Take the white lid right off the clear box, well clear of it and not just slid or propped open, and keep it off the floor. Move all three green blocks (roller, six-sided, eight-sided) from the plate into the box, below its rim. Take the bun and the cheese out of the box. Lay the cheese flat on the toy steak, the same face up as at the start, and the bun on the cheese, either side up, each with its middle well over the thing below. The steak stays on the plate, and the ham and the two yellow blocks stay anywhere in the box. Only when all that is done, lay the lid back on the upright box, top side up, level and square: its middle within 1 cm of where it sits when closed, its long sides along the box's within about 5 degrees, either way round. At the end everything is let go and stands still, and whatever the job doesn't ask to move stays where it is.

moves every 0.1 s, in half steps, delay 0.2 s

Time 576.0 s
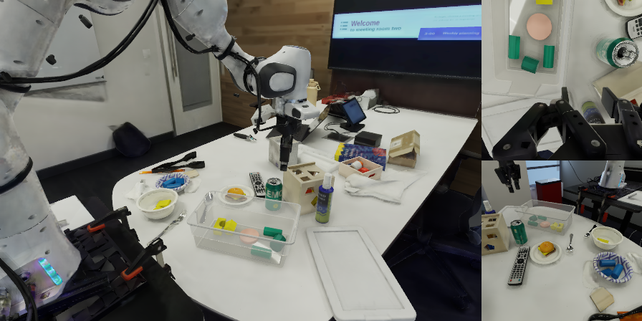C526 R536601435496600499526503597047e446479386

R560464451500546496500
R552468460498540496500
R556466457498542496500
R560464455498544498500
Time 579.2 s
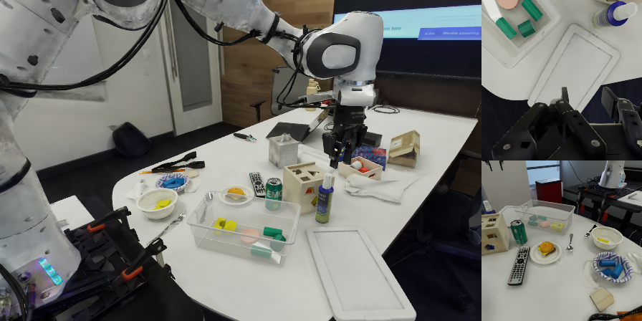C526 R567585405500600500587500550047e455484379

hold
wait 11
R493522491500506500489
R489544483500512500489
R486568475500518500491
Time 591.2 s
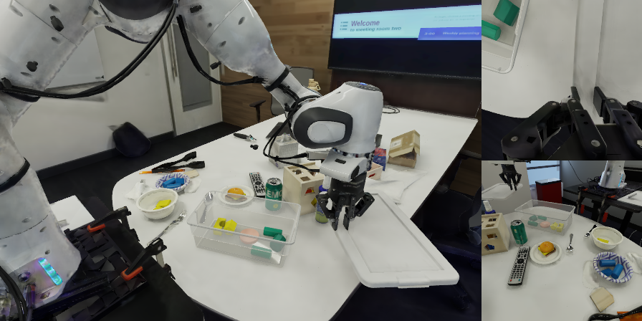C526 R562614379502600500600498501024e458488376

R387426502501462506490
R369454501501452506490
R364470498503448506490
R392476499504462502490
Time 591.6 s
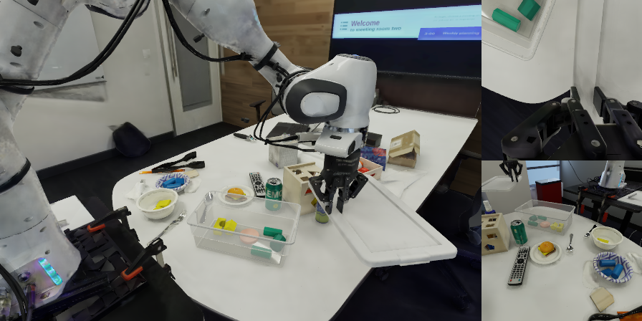C526 R555603380500600498599500514024e451478375

R394478501506460501490
R389478503506456501490
R407478504506464501490
R401480510506462501490
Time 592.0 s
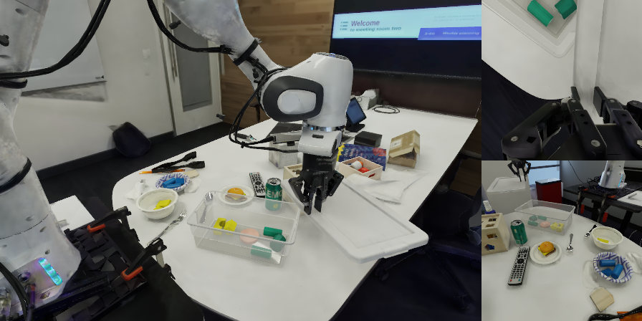C526 R542602379498600497594503534024e445471373

R397482513506456501490
R388492519504448500490
R382498524504446500490
R381506532506444501490
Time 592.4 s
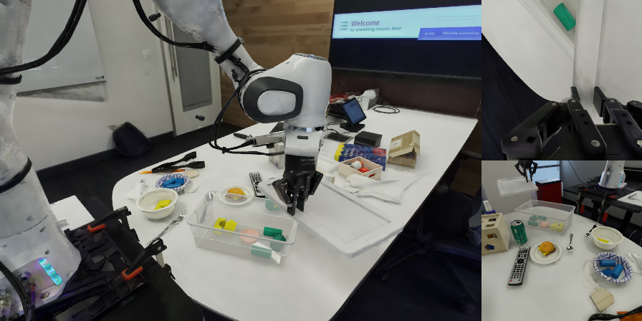C526 R532603380497600496585505552024e440466371

R383512536506444501490
R387518537506444501490
R390520537504444500490
R416510525504460500490
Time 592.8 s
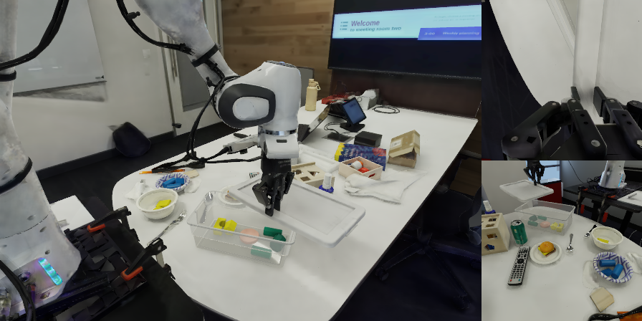C526 R518607385497600495568506573024e435463370

R420512523504460500490
R422514523504456500490
R424528522504458500490
R430534518502464500490
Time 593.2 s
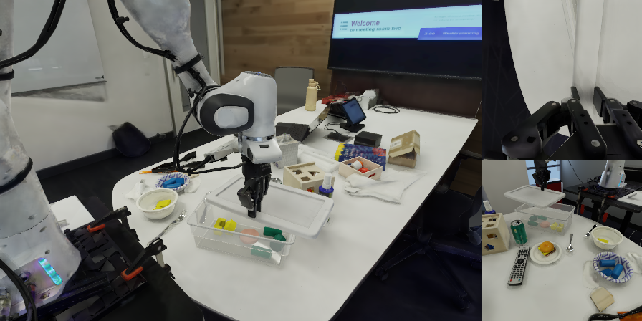C526 R508612390497600494551506586024e433462371

R441536513502470500490
R457528504502478498490
R472528498502486498490
R480526494502492498490
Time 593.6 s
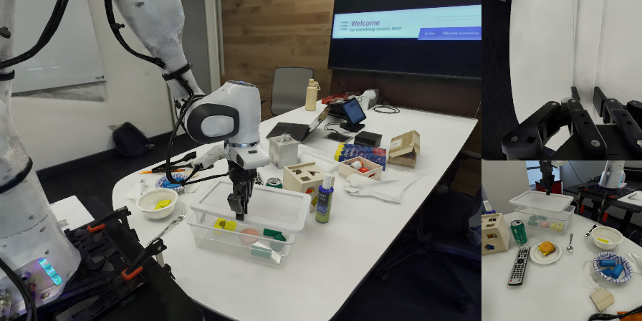C526 R500618394498600495535506593024e433463372

R485524493
R485522493
R487518493
R489516493
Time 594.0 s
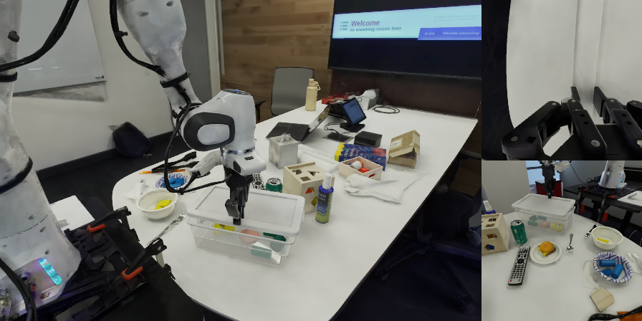C526 R498622395498600494531506595024e435465375

R489514493
R491514493
R493508493
R493502493
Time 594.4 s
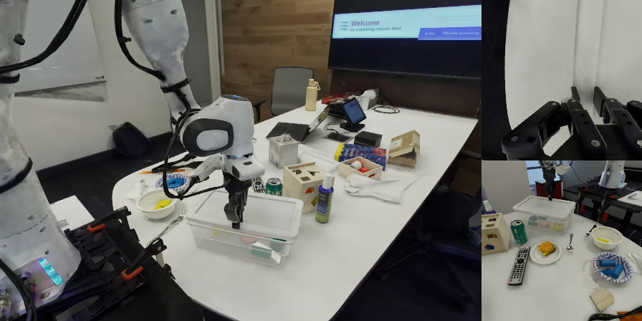C526 R497625395499600494531506595024e437466376

R494498496
R494496496
R494494496
R494494496
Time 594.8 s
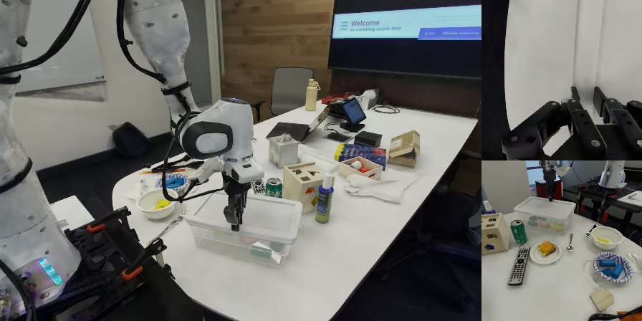C526 R497627395498600494531506595024e437467376

R495496494
R492496495
R492496495
R492496497
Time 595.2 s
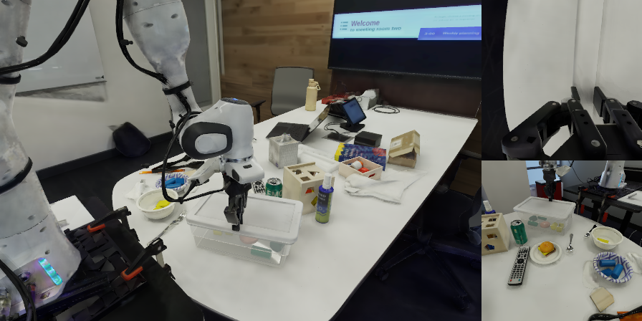C526 R497627395499600495531505595024e438467376

R494494499
R496492500
R498492502
R498492502
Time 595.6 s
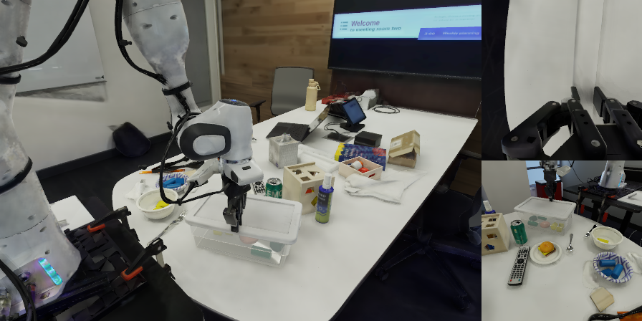C526 R497627394499600495531505595024e437467376

R498496500
R498498500
hold
hold
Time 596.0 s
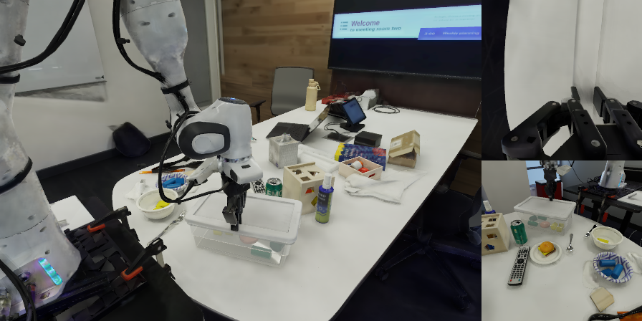C526 R497626394499600496531505595024e437467376

R500506500
R502510500
R502514500
R502520500
R502524500
R504526500
R506528499
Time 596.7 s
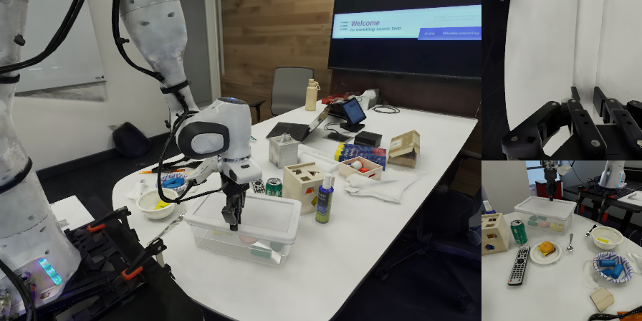C526 R496626394499600496531505595024e437466376

R508528499
R510528499
R510526499
R510524501
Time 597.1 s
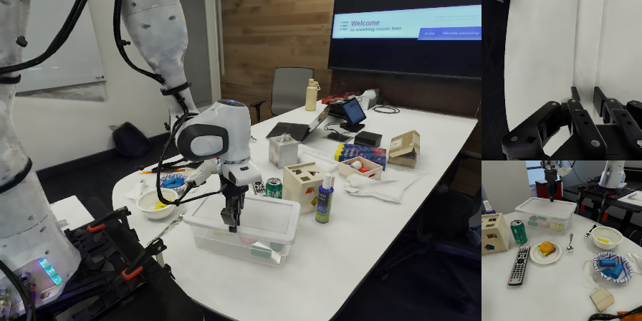C526 R495627394498600496531505595024e437467376

R508522501
R508522499
R508522499
R508522499
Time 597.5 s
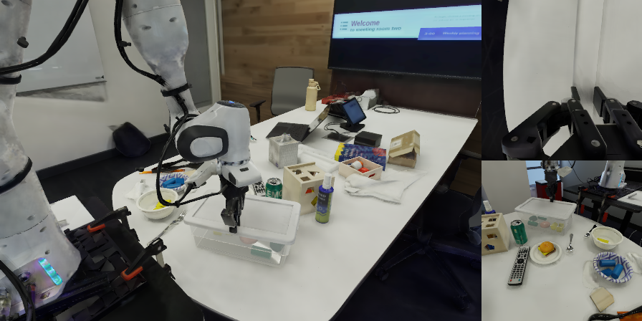C526 R496628394499600496531504595024e438468376

R508520499
R506518499
R504514500
R502510500
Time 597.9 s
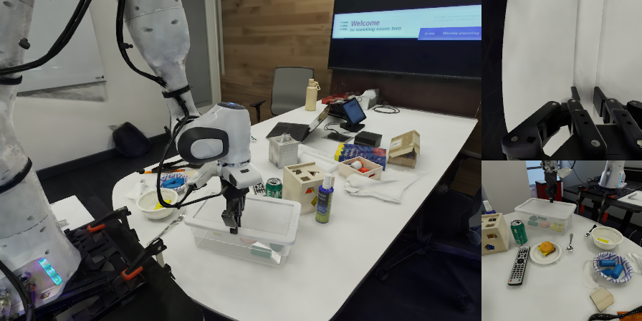C526 R496629394499600496531504595024e439468377

R498508496
R498504496
R498500496
R498500496
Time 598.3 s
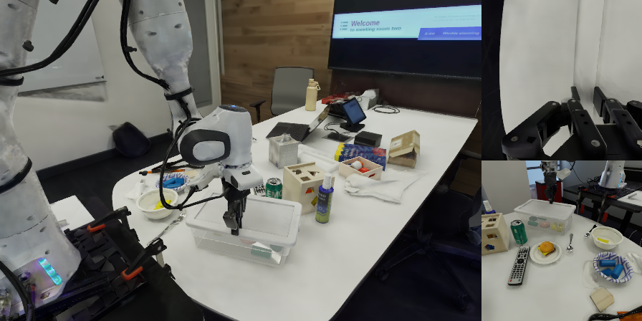C526 R497630395499600496531504595024e440470378

R498498496498500500514
R498498496498500500509
R498498496498500500509
hold
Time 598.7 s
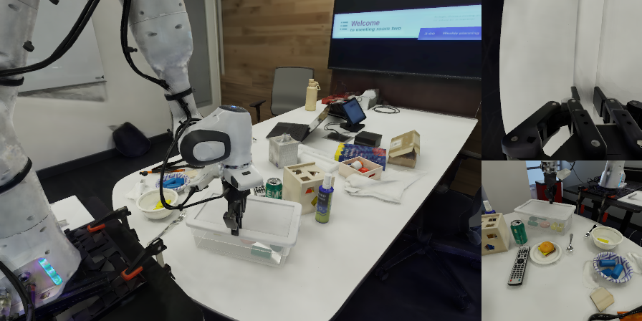C526 R497631395499600496531504595027e440470378

hold
hold
hold
hold
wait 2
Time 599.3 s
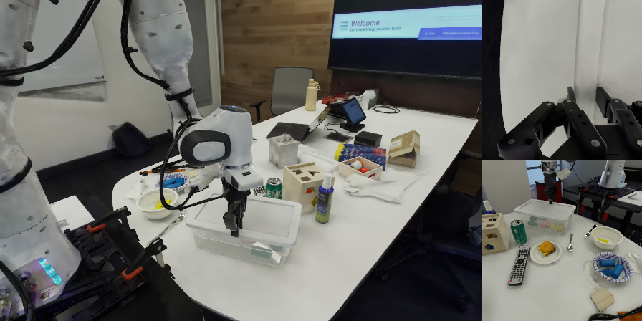C526 R497631394499600496531505595033e440470378

hold
R498478498
R498460498
R498438500502502502514
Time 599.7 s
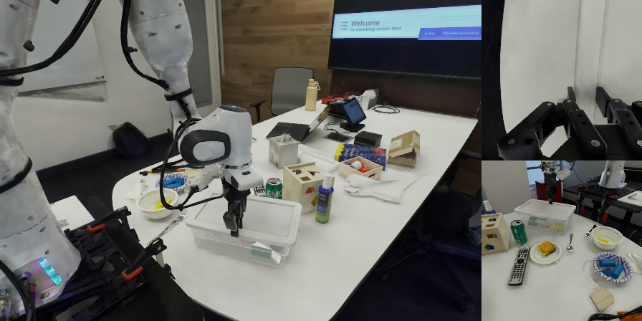C526 R497631394499600495530505595033e440470378

R498416504504502500514
R498384506506502501511
R494362505506502499500
R488344505508502499500
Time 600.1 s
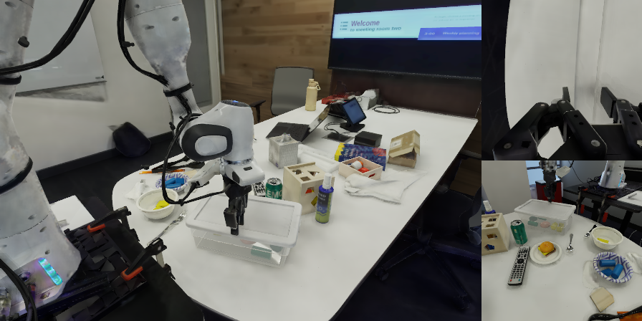C526 R498626393498600494530506595045e437467376

R484334505508500499500
R480334504510500499500
R480336504510502499500
R480356502510502497500
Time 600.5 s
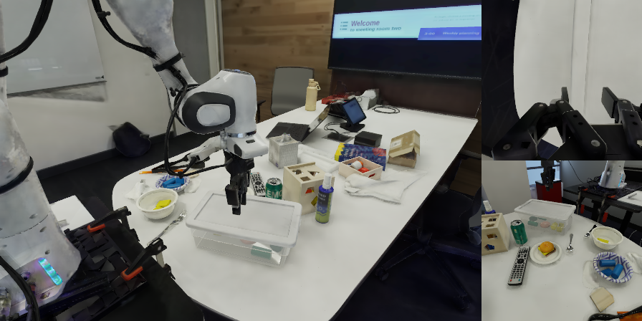C526 R499608394499600495530505595047e426458367

R480376502508500497500
R480418500506500499500
R482450500
R486474501
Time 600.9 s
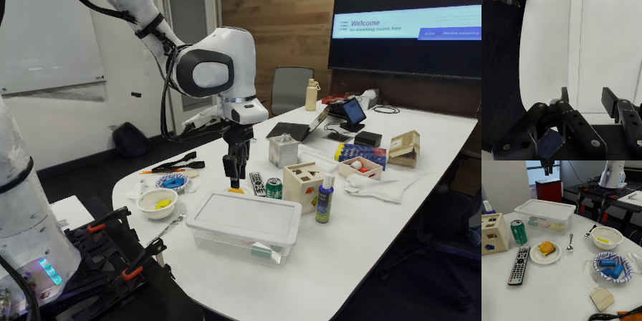C526 R499589394500600498531502595047e414452356

R490486501
R492488501
R494486501
R494486501
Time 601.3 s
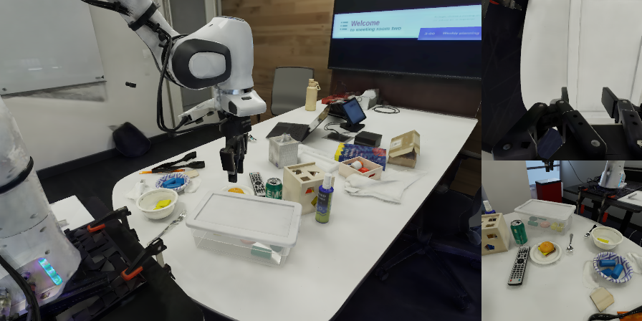C526 R497586394499600499531501595047e411451353

R494486501
R496490502
R496494502
hold
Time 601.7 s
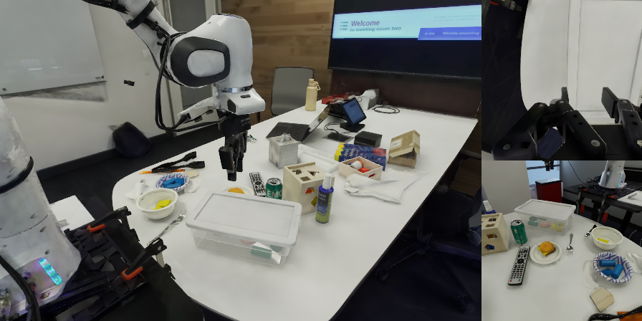C526 R497585394500600499531501595047e410451352

hold
hold
hold
R502502500
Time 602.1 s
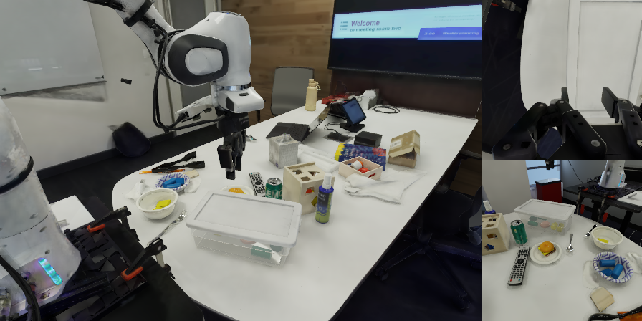C526 R496584394500600500531500595047e409450351

R504502500
R504502500
R504502498
R504502498
R504502498
R504502498
R504502500
R504502500
R504502500
R504502500
hold
hold
R504500502
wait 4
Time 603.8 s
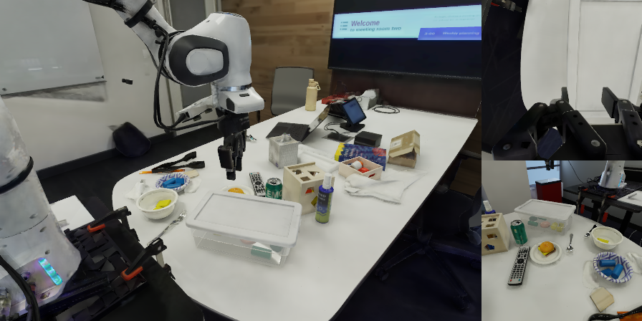C526 R497584394500600499531501595047e410451351

hold
hold
hold
hold
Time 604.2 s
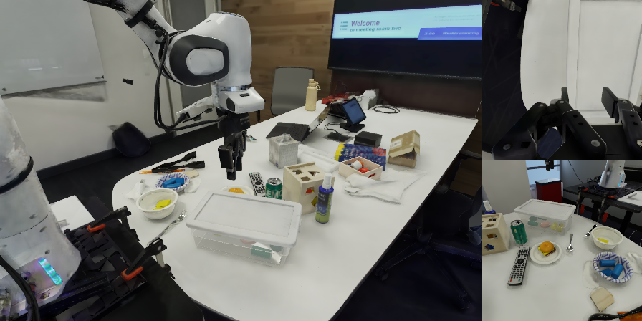C526 R497584394500600499531501595047e410451351

hold
hold
hold
hold
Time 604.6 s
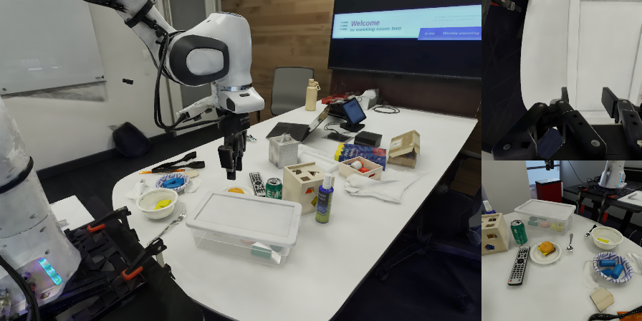C526 R497584394500600499531501595047e410451351

hold
hold
hold
hold
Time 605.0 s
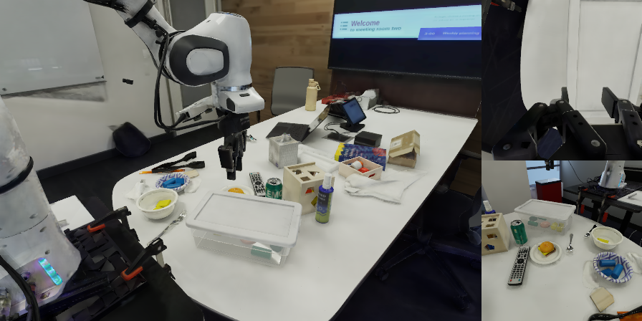C526 R497584394500600499531501595047e410451351

done
